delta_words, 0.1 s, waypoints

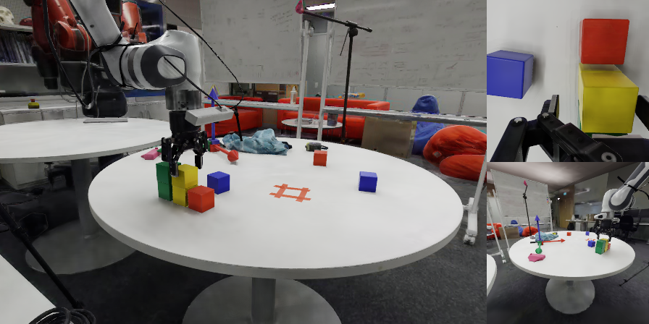R -147 250 751, 1 100 0, -59 1 -81, 83. Camera 333, 0 28 96, 100 -1 0

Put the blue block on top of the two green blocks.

R right 34 up 55 away 36 tipaway 0 open 5
